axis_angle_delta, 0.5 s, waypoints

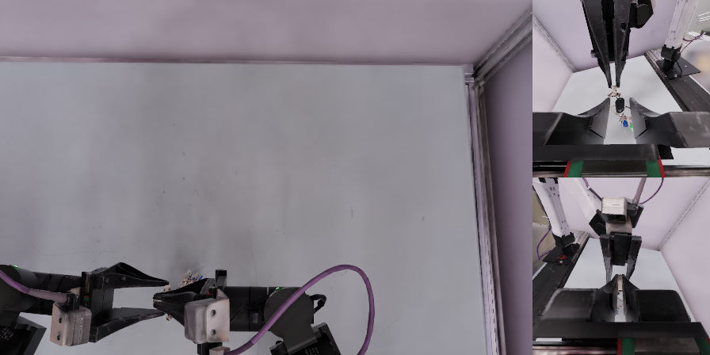R 297 1 283, -1 100 -1, 98 2 22, 7. L 299 18 234, -9 -100 -1, -98 9 -20, 38. Camera 322 -140 1016, 20 0 -98, 2 -100 0

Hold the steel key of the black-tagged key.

right position: 0.0 0.0 0.1; rotation: 0.29 -0.89 0.36 0.4; gripper: 0.0
left position: 0.5 -0.6 1.6; rotation: -0.46 -0.83 0.31 2.3; gripper: 3.8
